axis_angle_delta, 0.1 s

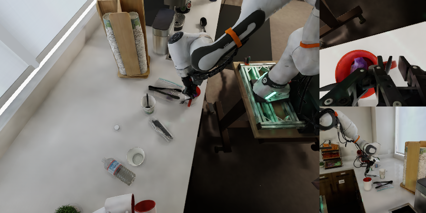R 504 108 149, -36 23 -90, 54 84 0, 29. Camera 695 539 857, 0 -45 -89, -100 1 0

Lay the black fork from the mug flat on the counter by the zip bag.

position: -0.3 0.6 -1.5; rotation: -0.50 -0.59 -0.63 2.3; gripper: 3.0
